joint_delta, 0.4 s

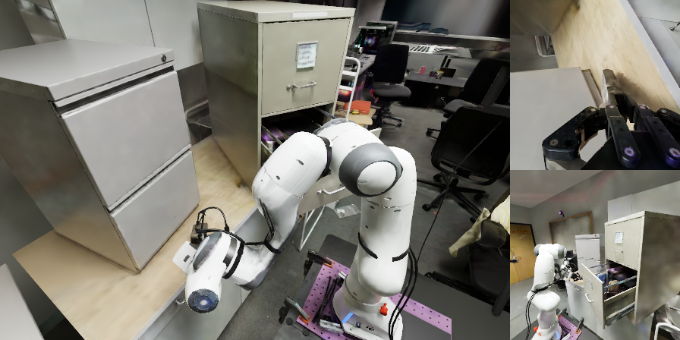R joints 6 13 33 -134 -83 112 51, 526 158 103, 63 -61 -48, -34 34 -88, 19. Camera 72 529 839, 43 -67 -60, -84 -54 0

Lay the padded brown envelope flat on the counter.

R539609481561436419549540
